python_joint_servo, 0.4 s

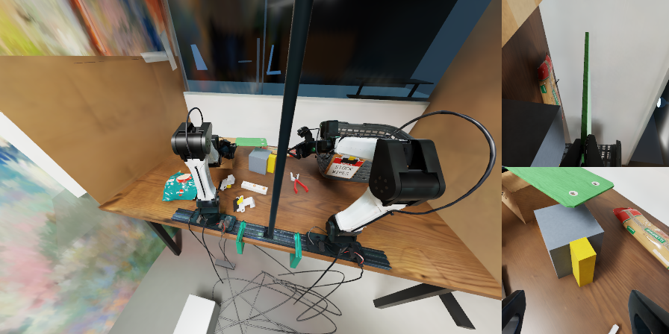R joints 12 79 54 -10 -36 -21, 358 -67 235, 52 71 -48, 80 -60 0, 72. L joints 16 90 27 52 35 -86, 408 264 188, 93 -33 -14, 14 -4 99, 4. Camera -296 9 621, 76 17 -63, 22 -98 0
right.servo_j([0.214, 1.380, 0.945, -0.177, -0.627, -0.364])
right.gripper.move(0.072)
left.servo_j([0.271, 1.564, 0.480, 0.909, 0.608, -1.507])
left.gripper.move(0.004)

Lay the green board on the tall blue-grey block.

right.servo_j([0.217, 1.380, 0.945, -0.174, -0.624, -0.361])
left.servo_j([0.259, 1.739, 0.691, 0.797, 0.976, -1.370])
left.gripper.move(0.000)
